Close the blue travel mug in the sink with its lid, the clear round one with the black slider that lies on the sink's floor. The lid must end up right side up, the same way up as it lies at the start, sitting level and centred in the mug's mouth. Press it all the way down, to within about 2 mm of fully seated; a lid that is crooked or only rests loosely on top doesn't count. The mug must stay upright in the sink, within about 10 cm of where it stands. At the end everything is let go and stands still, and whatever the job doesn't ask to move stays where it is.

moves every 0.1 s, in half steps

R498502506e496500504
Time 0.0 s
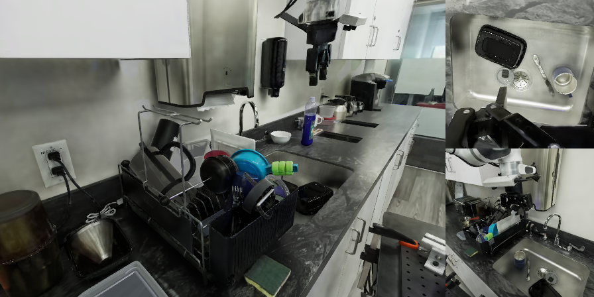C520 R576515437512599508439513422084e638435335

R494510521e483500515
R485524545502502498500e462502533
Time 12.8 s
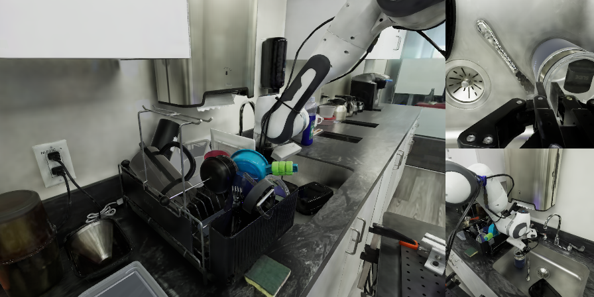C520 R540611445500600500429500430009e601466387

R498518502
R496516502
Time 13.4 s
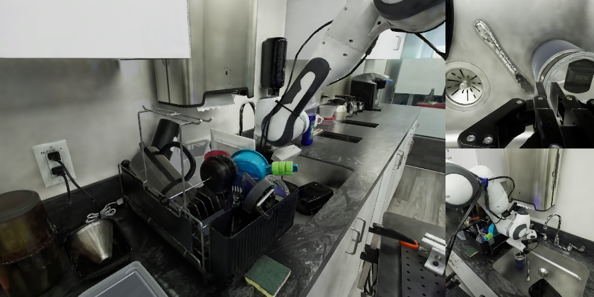C520 R540613445500600500429500430009e601467387

R496506504
R496506504
R498506502
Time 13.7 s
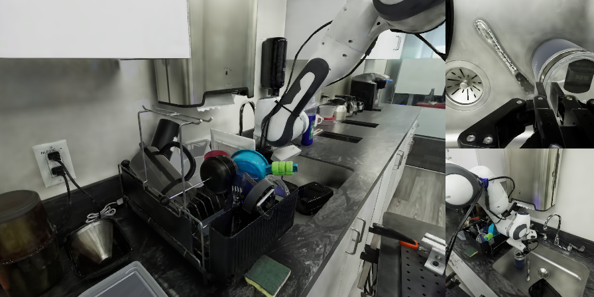C520 R539613446500600500428500430009e601467388

R498504500
hold
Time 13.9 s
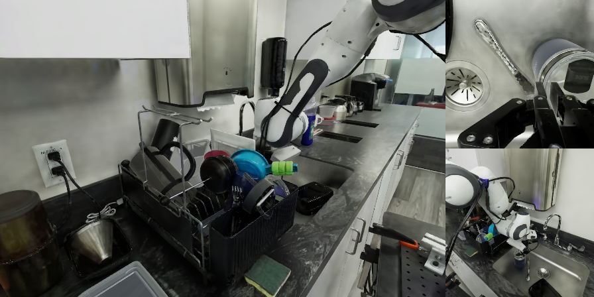C520 R539613446500600500428500430009e600468388

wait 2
R500504500
R500510500
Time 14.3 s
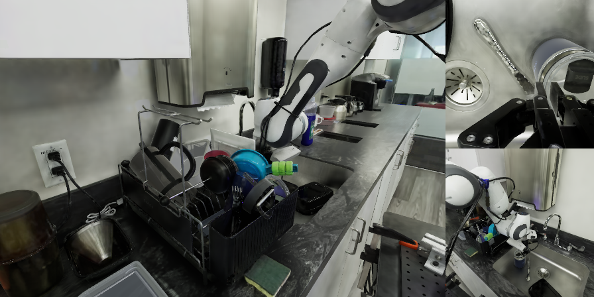C520 R539614446500600500428500430009e600468388

R500514500
R500516500
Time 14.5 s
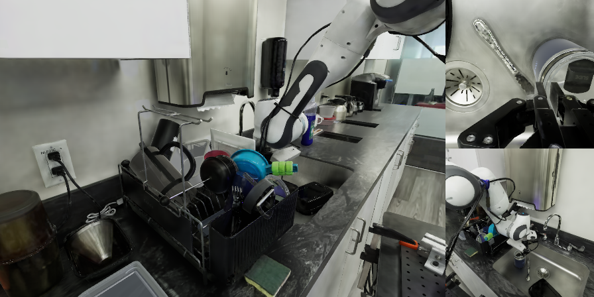C520 R539614446500600500428500430009e600468388

R500516500
R500516500
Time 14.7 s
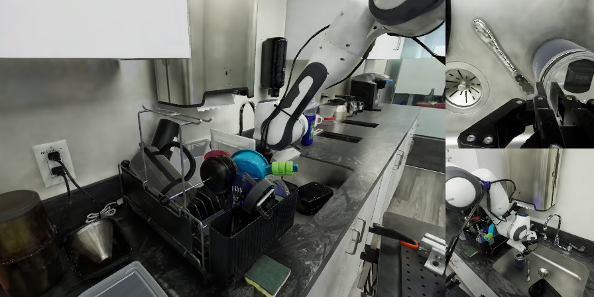C520 R539616446500600500428500430009e600469389

R500514500
R500514500
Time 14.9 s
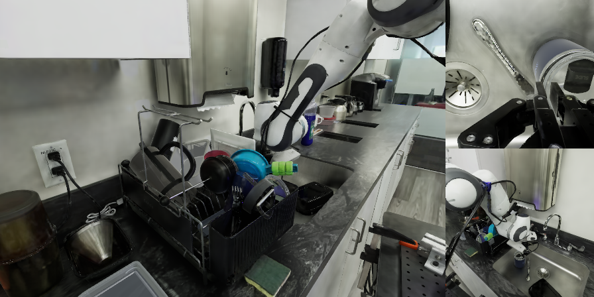C520 R539617446500600500428500430009e599470389

R500514500
R500516498
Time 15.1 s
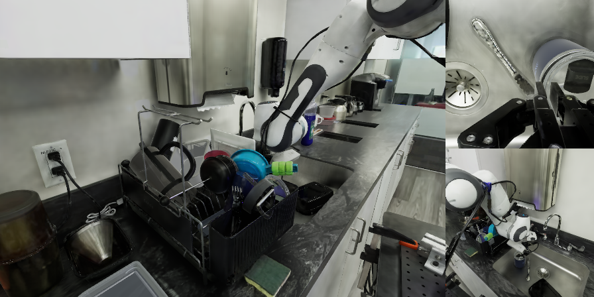C520 R539617446500600500428500430009e599470389

R502520500
R502524500
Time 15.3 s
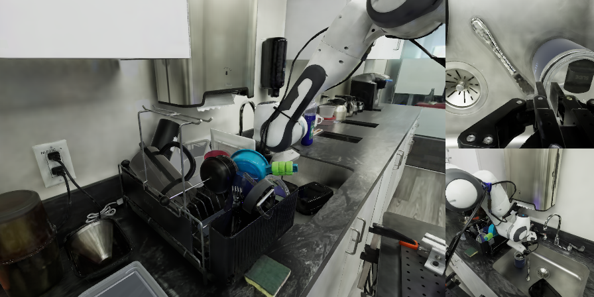C520 R539617446500600500429500430009e599470389

R500500500
R500500500
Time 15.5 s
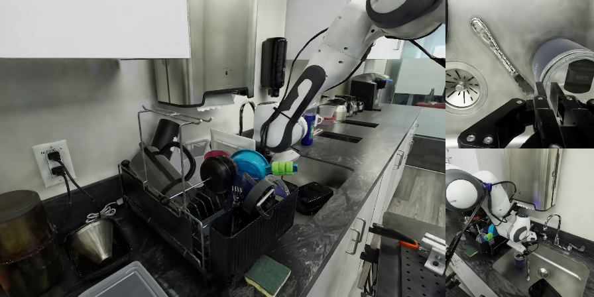C520 R539617446500600500429500430009e599470389

hold
hold
R500498500500500500514
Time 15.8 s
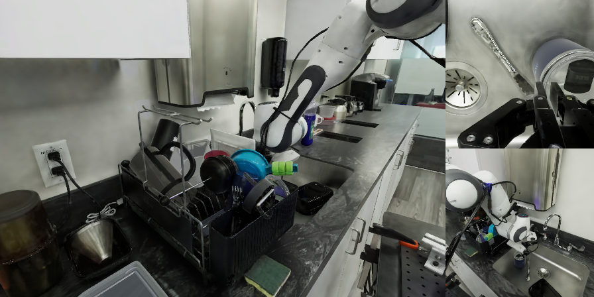C520 R539617446500600500429500430009e599470389

R500498500500500500514
R500492500500500500520
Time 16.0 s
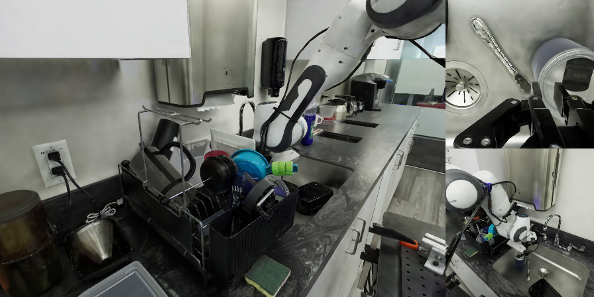C520 R539617446500600500428500430021e599470389

R500486498500500500512
R502486498500500500505
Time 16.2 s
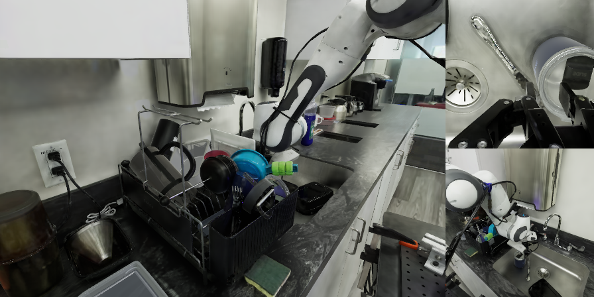C520 R538617446500600500428500430029e599470389

R502480494500500500507
R501476490498500500507
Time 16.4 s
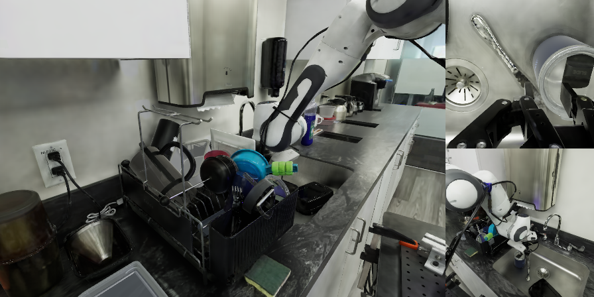C520 R538617447500600501428500430034e599470389

R501474488
R499474484498500498507
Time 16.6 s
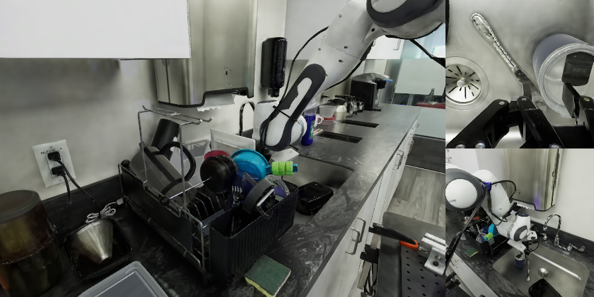C520 R538616447499600501428500430037e599470389

R496474478498500498507
R498476476
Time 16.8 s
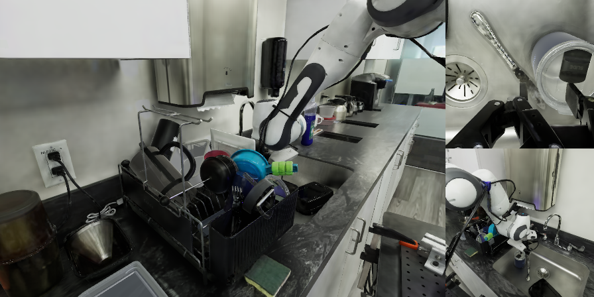C520 R537615447499600501428500430043e599470388

R498480472
R500482470
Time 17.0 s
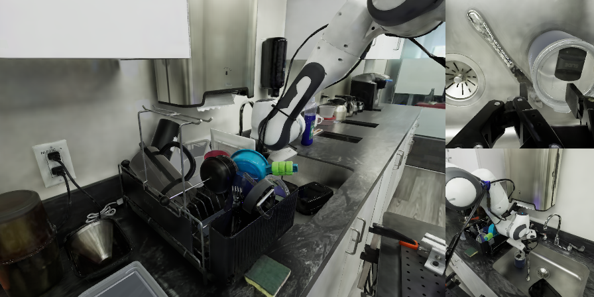C520 R535615446499600502428500430043e598469388

R502482472
R502484470
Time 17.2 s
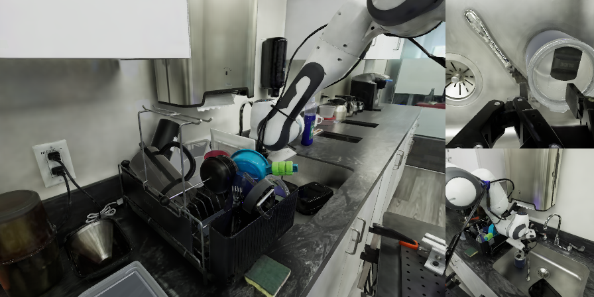C520 R534615445499600502428500430043e598469388

R502484468
R504484470
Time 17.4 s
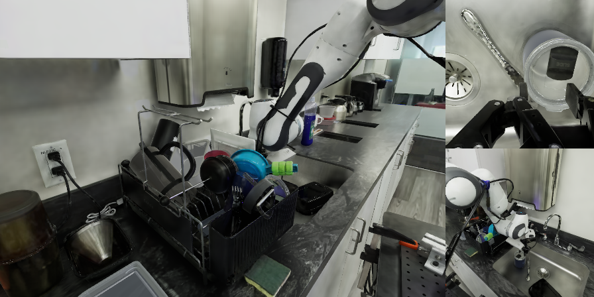C520 R533615444499600502428500430043e597469387

R504484468
R504484468
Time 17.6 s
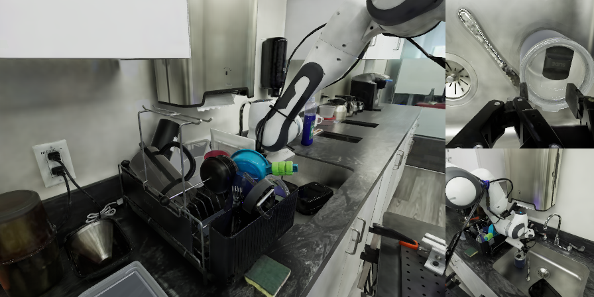C520 R533615444499600502428500430043e597469387

R506486469
R506488467496500496500
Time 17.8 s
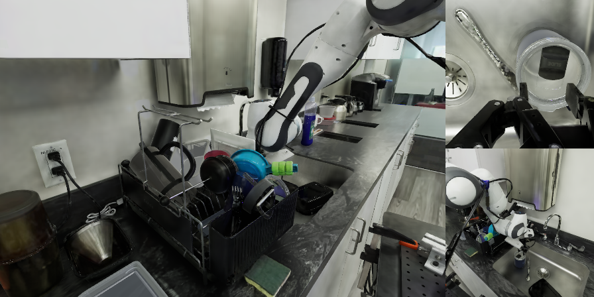C520 R532615443499600502428500430043e597469387

R506490467496500494500
R508492469496500496500
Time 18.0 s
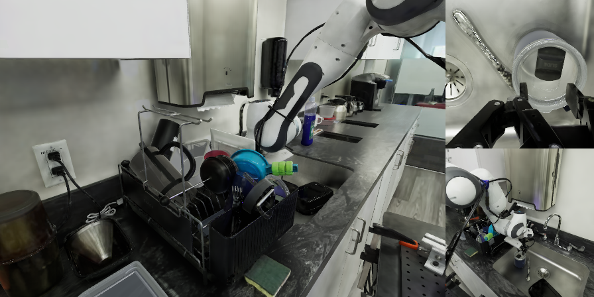C520 R531615442499600501428500430043e596469386

R510496471
R512502477
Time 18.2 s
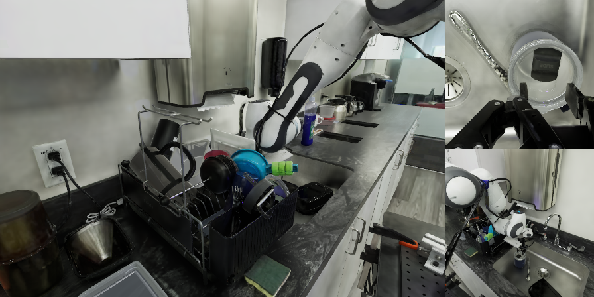C520 R531615441499600501428500430043e596469386

R512504479
R513510481
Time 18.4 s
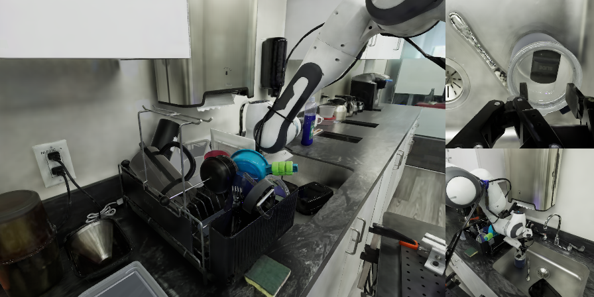C520 R531615440500600501428500430043e596469386

R511514483
R511514485
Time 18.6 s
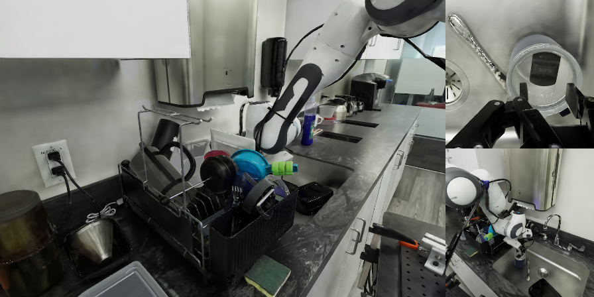C520 R531616440500600500428500430043e595470386

R511516487
R509518489
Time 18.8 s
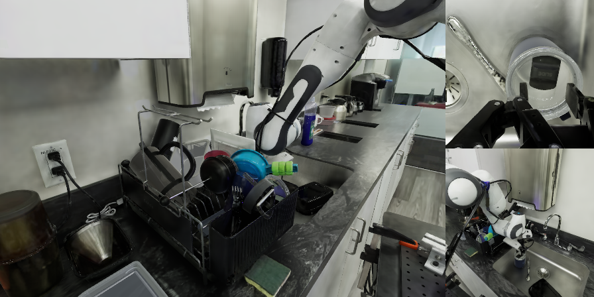C520 R531617439500600500428500430043e595470387

R507516491
R506516494
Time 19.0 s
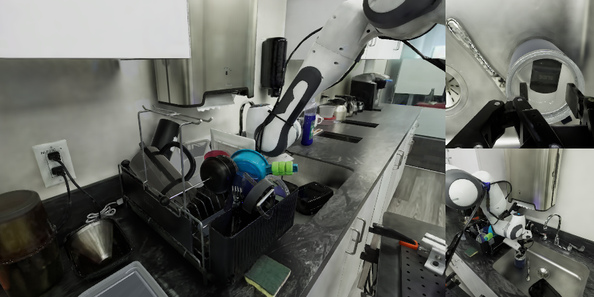C520 R532618439501600500428500430043e595471387

R504518496
R502516496
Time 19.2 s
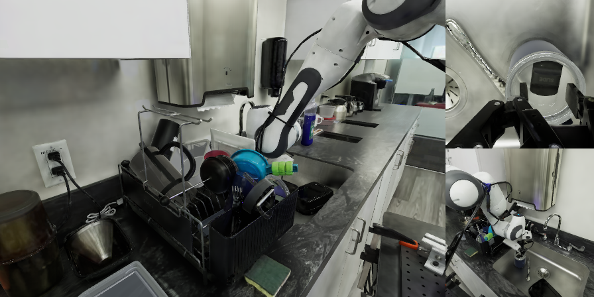C520 R532619439501600500428500430043e595471387

R502518496
R502524498
R504526498
R504532498
R504538498
R504540498
R504546498
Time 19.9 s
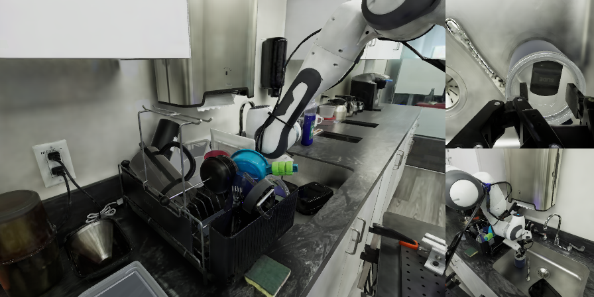C520 R532619439501600500428501430043e594471387

R504550496
R500500500
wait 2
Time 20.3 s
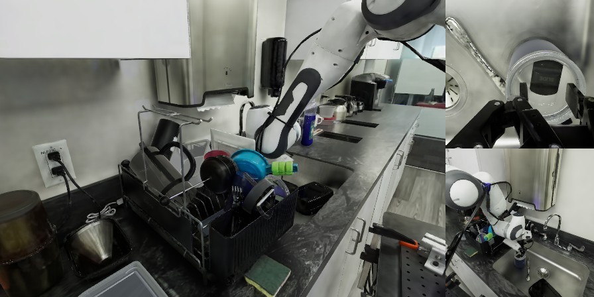C520 R532619439501600500428501430043e594471387

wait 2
R502486498
R502472498
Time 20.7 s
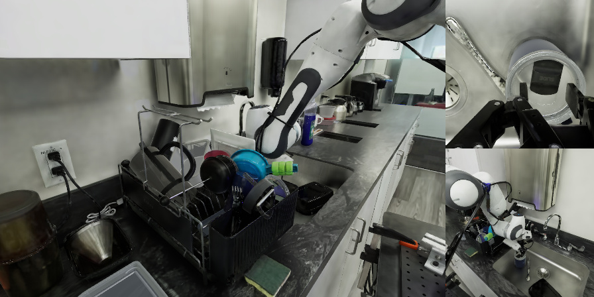C520 R531619439501600501428501430043e594471387

R502442498
R504414496
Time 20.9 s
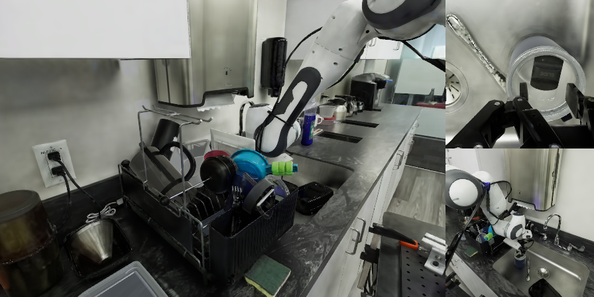C520 R531617440500600501428501430043e595470386

R505382492498500498540
R509362485496500498540
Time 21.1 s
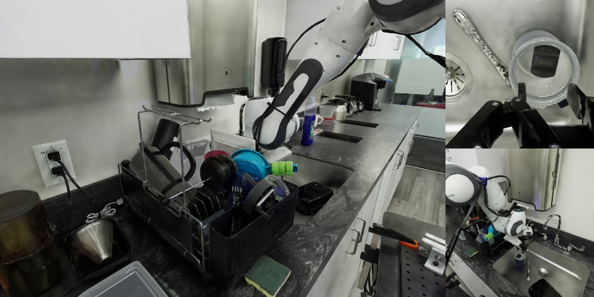C520 R530610442501600502428502430051e596467384

R515364481494500498538
R518374475494500498530
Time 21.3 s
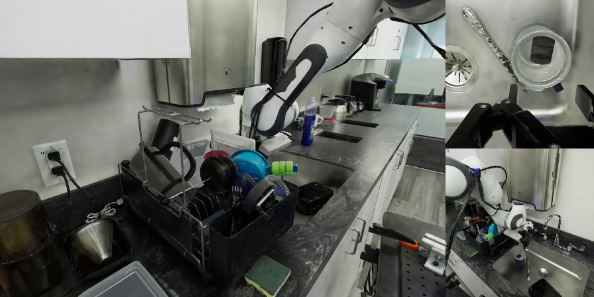C520 R529600443501600503428503431067e599462381

R522416470494500500521
R522452468492498501513
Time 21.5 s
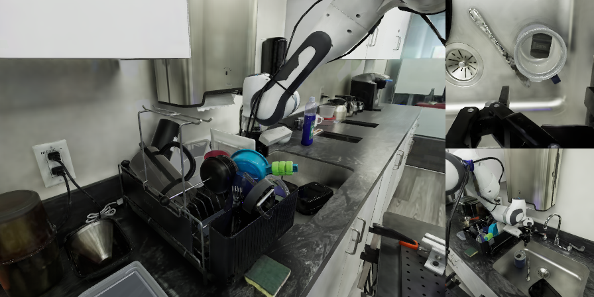C520 R529594443501600503428503431082e601459379

R520480466492498501505
R518492469492498501500
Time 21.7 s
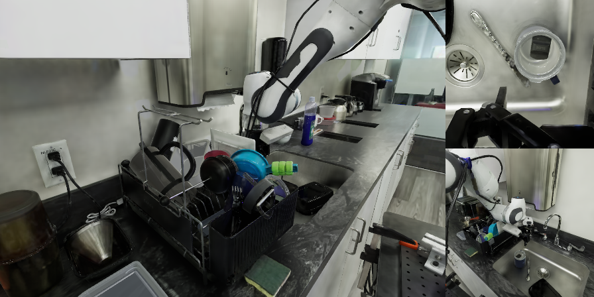C520 R530593442502600503428503431084e601458378

R516492473492498501500
R512490475492498503500
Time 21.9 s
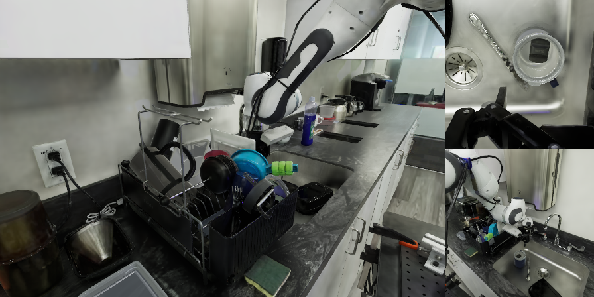C520 R530593441502600502428503431084e601458378

R511486481494498502500
R509486487
